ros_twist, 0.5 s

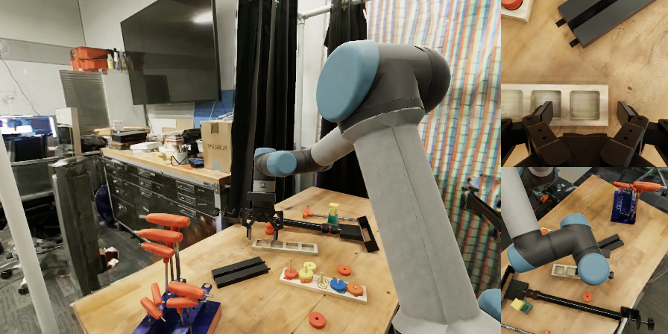R 586 -95 31, -15 24 -96, 83 56 1, 77. Camera 84 462 465, 68 -69 -24, -71 -70 -2

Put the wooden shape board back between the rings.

twist: {linear: {x: 0.000, y: 0.000, z: 0.000}, angular: {x: 0.00, y: 0.00, z: 0.00}}
gripper: {position: 0.077}
